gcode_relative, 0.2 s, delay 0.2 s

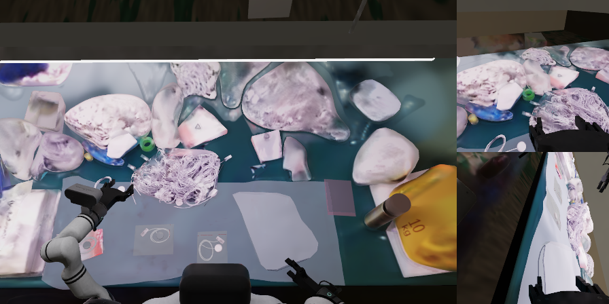R 161 -260 61, 65 56 -51, 50 19 85, 64. L 417 324 218, 77 -23 -60, -28 -96 1, 64. Camera 24 -42 1283, 44 0 -90, -1 -100 0

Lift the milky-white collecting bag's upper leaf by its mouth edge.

T1 G91 G1 X0.4 Y0.1 Z-4.1
